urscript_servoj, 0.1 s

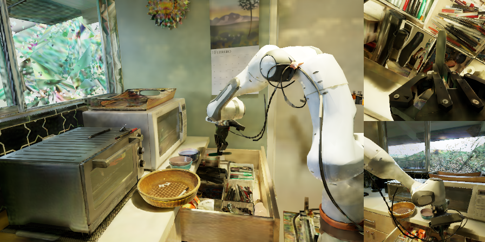R joints -41 22 -4 -111 8 141 -86, 468 -463 276, 13 -8 -99, -56 82 -13, 15. Camera 190 756 741, 36 -90 -22, -93 -36 -5
servoj([-0.7197, 0.3788, -0.0707, -1.9303, 0.1384, 2.4636, -1.4925])
rq_move(211)

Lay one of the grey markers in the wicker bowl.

servoj([-0.6995, 0.2964, -0.0465, -2.0263, 0.1247, 2.5107, -1.5287])
rq_move(255)
